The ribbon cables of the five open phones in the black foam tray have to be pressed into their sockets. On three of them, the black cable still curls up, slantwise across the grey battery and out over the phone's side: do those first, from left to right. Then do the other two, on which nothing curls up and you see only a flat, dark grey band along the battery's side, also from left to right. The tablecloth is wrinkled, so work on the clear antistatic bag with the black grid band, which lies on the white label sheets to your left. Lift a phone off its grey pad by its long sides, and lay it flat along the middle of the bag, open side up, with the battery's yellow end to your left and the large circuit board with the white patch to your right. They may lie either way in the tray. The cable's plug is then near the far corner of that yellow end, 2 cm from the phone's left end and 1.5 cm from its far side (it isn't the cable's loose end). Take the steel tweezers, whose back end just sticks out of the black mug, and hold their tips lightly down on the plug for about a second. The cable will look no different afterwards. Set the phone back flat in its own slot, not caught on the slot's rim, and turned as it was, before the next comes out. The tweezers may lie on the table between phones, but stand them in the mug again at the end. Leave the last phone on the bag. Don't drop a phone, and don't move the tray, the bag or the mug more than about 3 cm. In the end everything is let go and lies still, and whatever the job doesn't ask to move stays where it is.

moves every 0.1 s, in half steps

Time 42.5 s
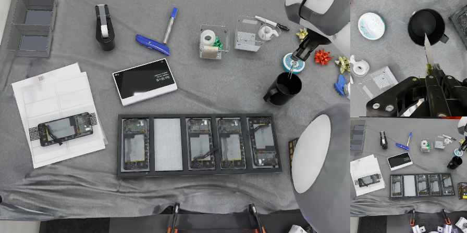C569 R597671360497600505442502419007e558555255

R495490503495496503493
R495490503495496503493
R495490503495496503493
R495490503495498503493
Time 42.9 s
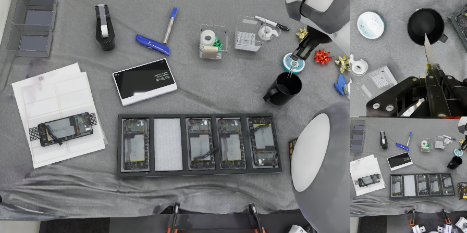C569 R597670360496600504443501418007e558556256

R497494502
hold
hold
hold
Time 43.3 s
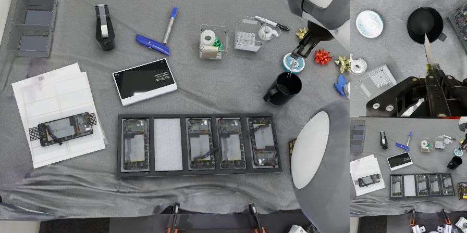C569 R596669360495600503443499418007e558556256

hold
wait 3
R500528500
R500558500
R502578499
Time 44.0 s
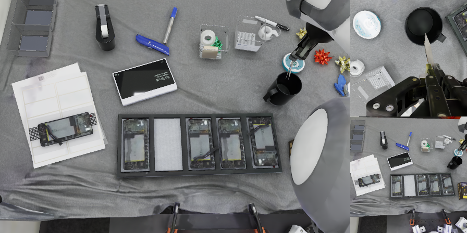C569 R596673360494600501443498418007e558557258

R504596502
R504604502
R502600503506500498493
R502576503506500498493
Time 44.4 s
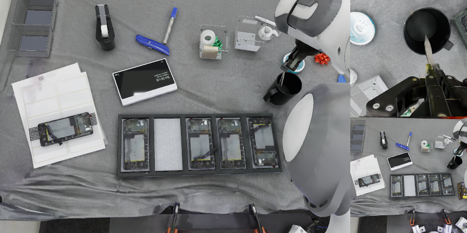C569 R596687360494600500443496418007e559562264

R504552502506500498493
R504524502506500498493
R502508503508500497493
R503500505508500497525
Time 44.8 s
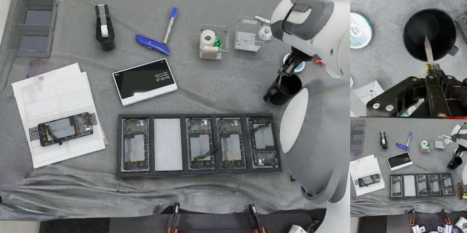C569 R596692360493600500443496418007e560564266

R502498503507500496525
R501498502505500497523
R501500502505500497513
R501492497
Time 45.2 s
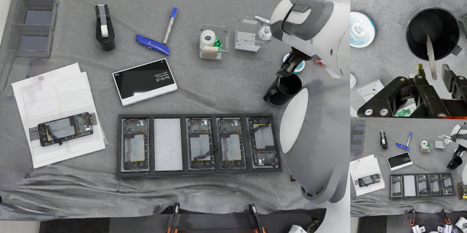C569 R597692361494600502443498418032e560564266

R499484496
R458458484500516500500
R418432475500530500500
R391436467497538499500
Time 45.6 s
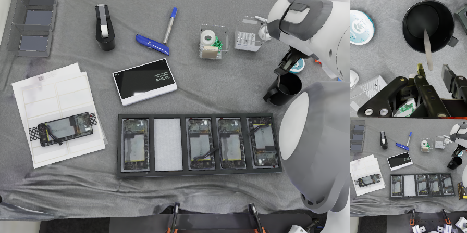C569 R594689361494600503439499420032e559562265

R383450458497540499500
R391468452493540497500
R432484456495532496500
R440492461497532495540
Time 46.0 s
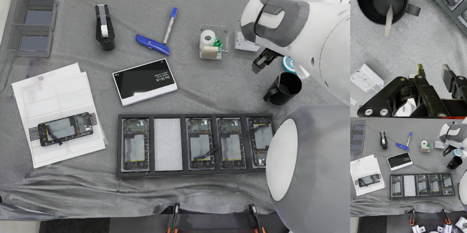C569 R574683357493600503425497433033e552556257

R441496462497534495540
R428498461496538493540
R440496468496530493540
R436496468497530495532
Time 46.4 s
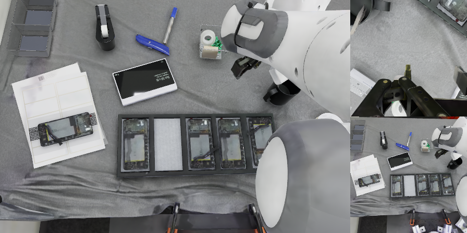C569 R564684354493600502416496445069e549554254

R433494468497532495522
R426496465497536495512
R441494470498530494500
R437494470498530494500
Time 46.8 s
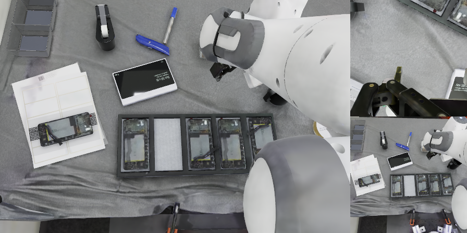C569 R552684351494600502409495458086e546552252

R433496468498532494500
R423496467497536495500
R441496472498530497500
R436498473498530497500
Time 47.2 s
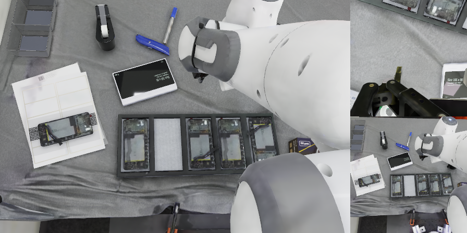C569 R542684348494600501405495470086e543551250

R433498472499532496500
R422500470498536494500
R436500473498530494500
R433502472499530496500
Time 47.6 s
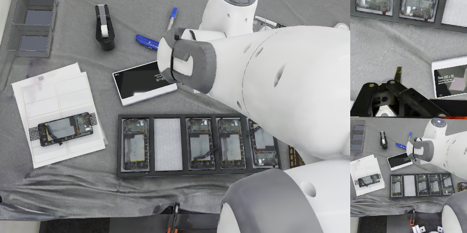C569 R531685346495600501401495485086e541551248

R433506472499534496500
R425508471498536497500
R442506474498528497500
R437510475499530496500
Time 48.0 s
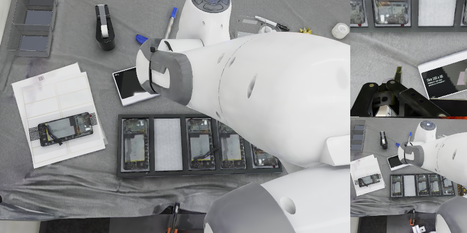C569 R518686342495600501400495501086e537551247

R436516476499534496500
R426520475498538494500
R441520480498528494500
R437524482498530494500
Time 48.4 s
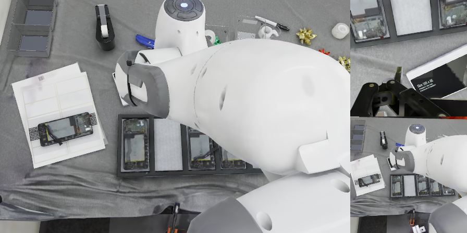C569 R507688338495600501401495516086e534551247

R436530483498532494500
R426534482498536494500
R442530488498528494500
R436530490498530494500
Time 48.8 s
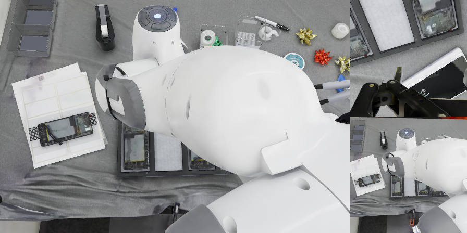C569 R498691335495600501404495529086e530552247

R432530492498532494500
R421532493498536494500
R436528497499530496500
R432530495499530496500
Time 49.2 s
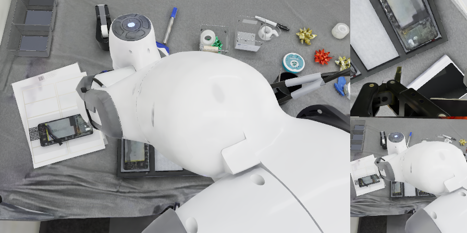C569 R486695332496600500410496543086e525555249

R429532494499534496500
R418534492499538496500
R432528495499530496500
R427532496499530496500
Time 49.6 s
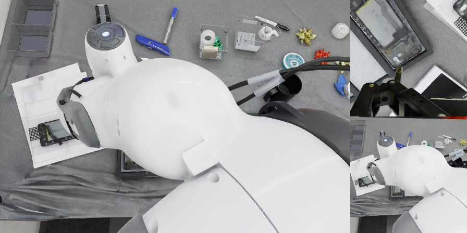C569 R475698329496600500417497556086e520557250

R425532495499534496500
R416534493499538496500
R433530497499530496500
R429532494499532496500
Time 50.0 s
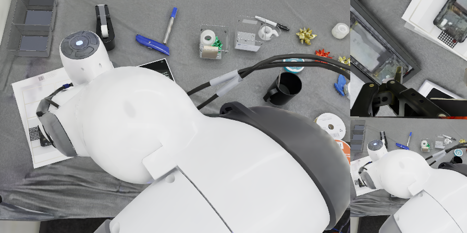C569 R464702326497600500426497567086e514560250

R427534496499534496500
R417534495499538496500
R433530497498532494500
R429530494498532494500
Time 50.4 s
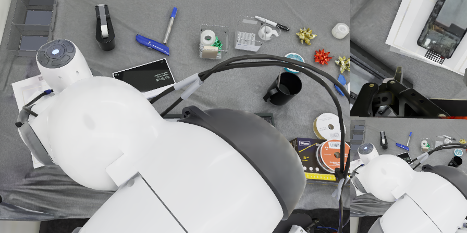C569 R454705324496600501435497576086e508564250

R426532494497534495500
R418534489496538493500
R435528493496530493500
R435536493497534492500
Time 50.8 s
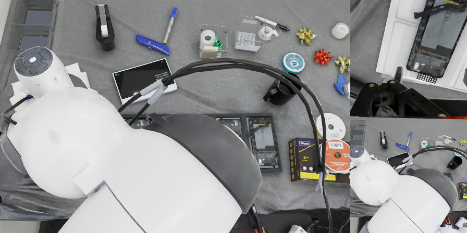C569 R442709322496600501449497586086e501569250

R440542492497536492500
R442544493497536492500
R453538495494528492500
R471540500496522493500
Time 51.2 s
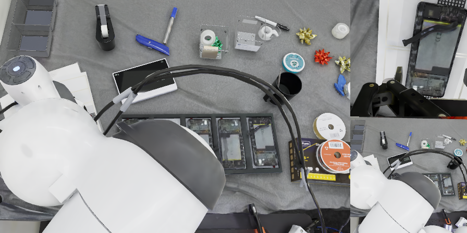C569 R434714320496600501461498592086e495575250

R486540504497516492500
R497538507497514492500
R499536506497512492500
R496530505498510494500
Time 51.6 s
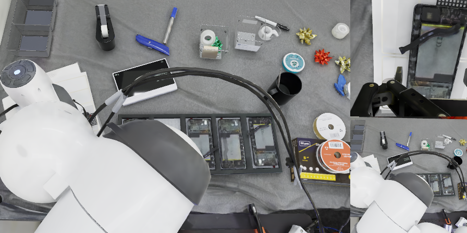C569 R434719320497600500465499594086e493578251

R495526503499510496500
R495524503499510496500
R493524504499508496500
R493524504499508496500
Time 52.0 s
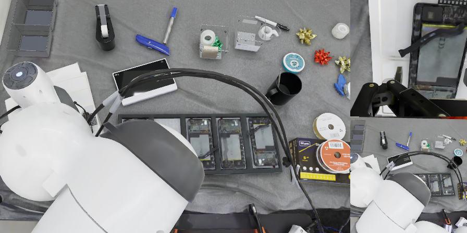C569 R434722320498600499467500595086e492580252

R494520506501508497500
R493514504501506497500
R493508507502506496500
R493506507502506496500
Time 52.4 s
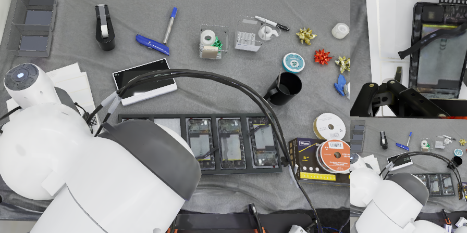C569 R434724319498600499468500595086e491581252

R493504507502506496500
R494506506
R495506503
R498504501
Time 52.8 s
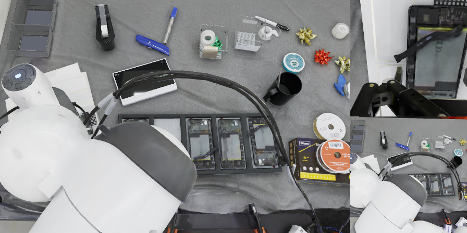C569 R433724320499600500470499595086e490582252

hold
hold
R504498499
R504496499
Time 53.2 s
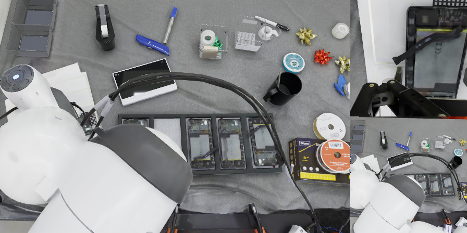C569 R433725321500600501471499596086e489583251

R503498498
R502498496
hold
hold
hold
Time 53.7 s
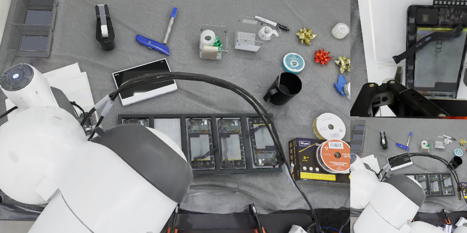C569 R433725320500600500471500596086e489583251

R501498497498498501460
R501498497498498501460
R501498497498498501460
R502498499498498501460
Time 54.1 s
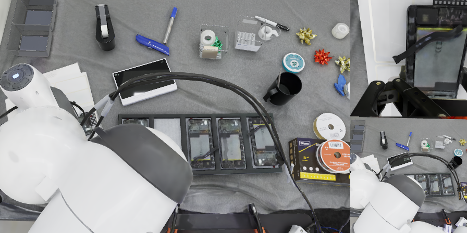C569 R433725320500600500471500596076e489583251

R502498499498498501460
R502498499498498501460
hold
hold
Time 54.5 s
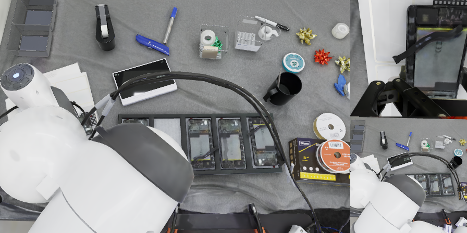C569 R433725320500600500471500596076e489583252

hold
hold
R500490500
R500484500
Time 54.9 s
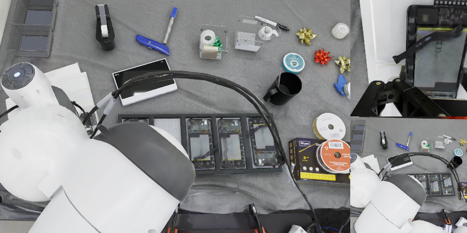C569 R433724320500600499470501595076e490583252

R500456500503492501490
R500430500503486501490
R517412496502474499490
R536406493500464500490
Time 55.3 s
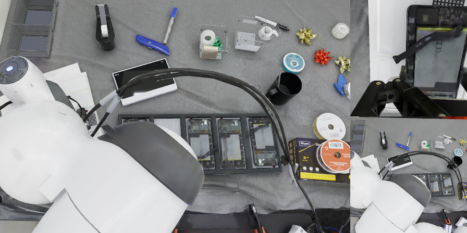C569 R432718321499600500464500593076e491580251

R567428489500460500490
R591452485500460500490
R605476478500460500490
R607490477501460502490
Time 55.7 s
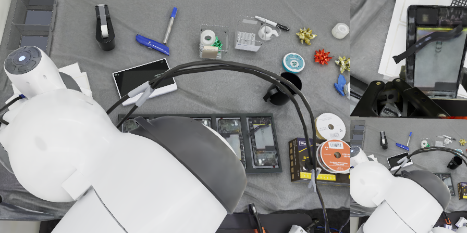C569 R444710320501600498443502582076e500570250

R602494480504462502490
R599494479505462504490
R596492482505462504490
R596490482505462504490
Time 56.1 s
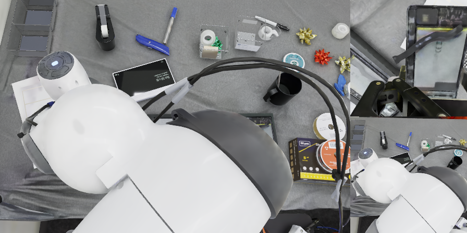C569 R457710318501600497429503570076e506565250

R597488483505462504490
R597488486506462506490
R597490486506462506490
R597490486506462506490
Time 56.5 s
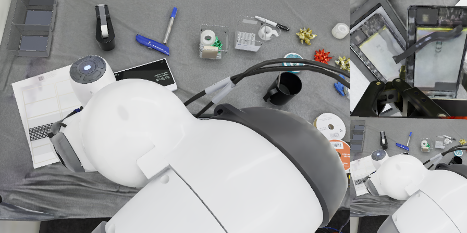C569 R474710316501600497415503552076e514560250

R597490486505462504490
R597490486505464504490
R595490487507464503490
R595490487508464504490
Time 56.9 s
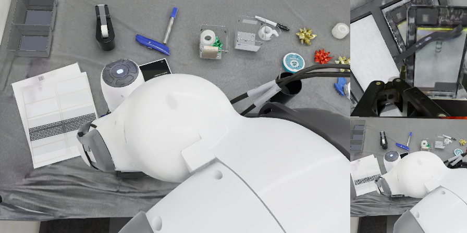C569 R488710314501600496406503534076e522556250

R595490487508462504490
R595490487508462504490
R593492488507462503490
R585494491507466503490
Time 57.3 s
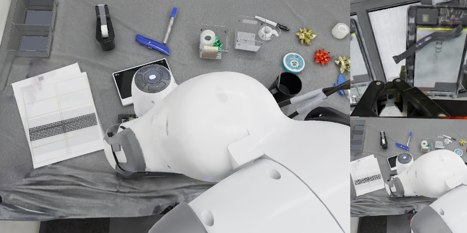C569 R503710312501600496401502515076e528554249

R566494494507474503490
R544508497507476503490
R526520499507480503490
R516528502507482503490
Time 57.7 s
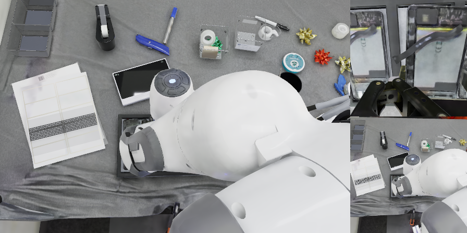C569 R510711310501600496400501503076e532553249

R511530505507486503490
R510532508507488503490
R508526512506494501490
R506524513506498501490
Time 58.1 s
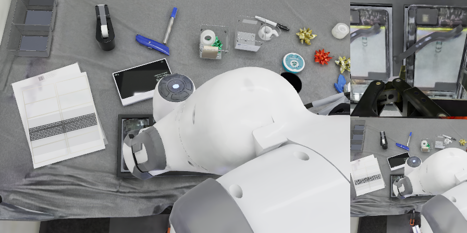C569 R511714309500600496400500495076e532554252

R503524512507500500490
R500526514508502502490
R500528514506502501490
R502524513506502501490
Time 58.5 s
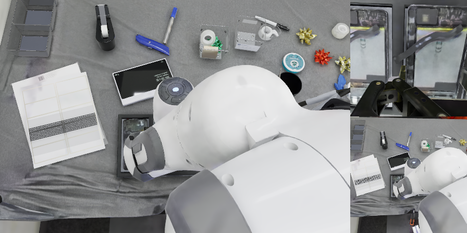C569 R511716309500600496400500494076e531555253

R501518516506502501490
R501514519507502503490
R502510521508502502490
R502510521507504500490
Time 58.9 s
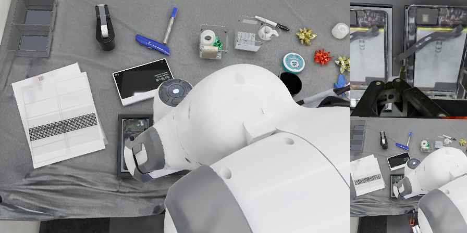C569 R511717309500600497400500494076e531556255

R502510518506504501490
R503508515
R502506511
R501504509
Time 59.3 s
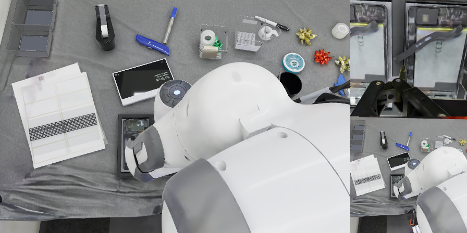C569 R512718311500600499400500495076e531557256

R501502504
hold
hold
hold
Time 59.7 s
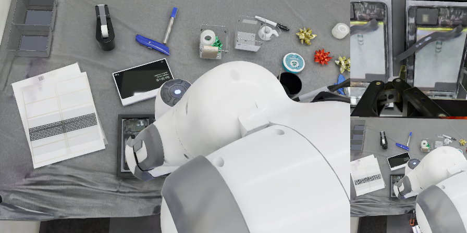C569 R512719311500600499400500496076e531557256

hold
hold
hold
R498498497
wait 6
R502502499
R502508499
R502514499
R501520497
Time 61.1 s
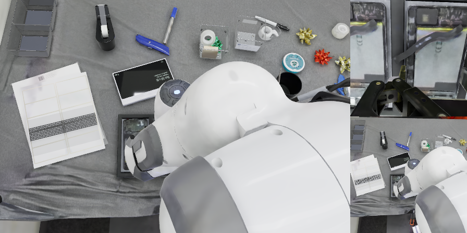C569 R512719311500600499400500496076e530558256

R500522500
R500520500
R498514501
R498510504
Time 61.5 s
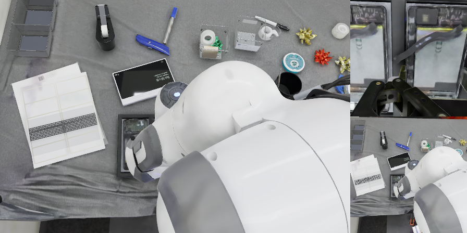C569 R512721310500600498400500496076e530558257

R496508505
R496508505
R496508505
R498506504
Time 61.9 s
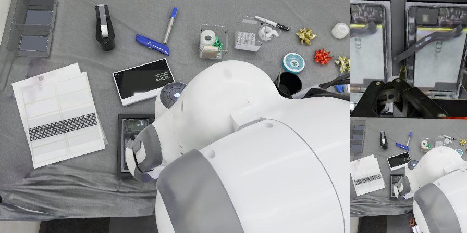C569 R512721311500600499400500496076e530559258

R497504502
hold
hold
hold
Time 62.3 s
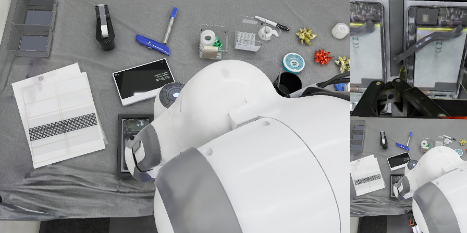C569 R511722311500600499400500496076e529559258

hold
hold
hold
R502500499500500500514
R502500499500500500508
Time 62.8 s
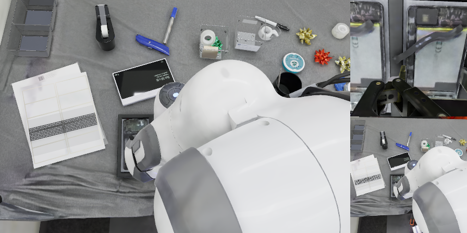C569 R511722311500600499400500496079e529559258

R502498499500500500508
hold
R503492501
R503486501
R509460499
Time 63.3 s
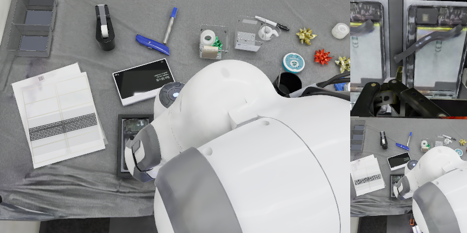C569 R511721311500600499400500496083e530559258

R516436499
R547436498
R577446489
R599462482
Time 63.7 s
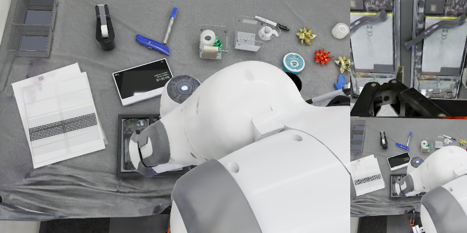C569 R516715314499600501400499496083e533556255

R608478478
R603488477
R588492477
R569492481
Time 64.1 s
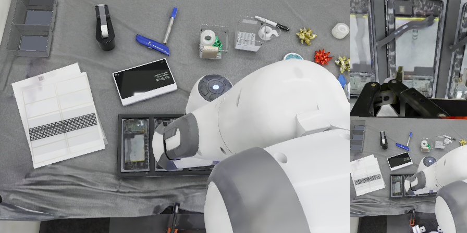C569 R530715314500600500400500496083e539554254

R545504482
R529512483
R519518485
R513522487
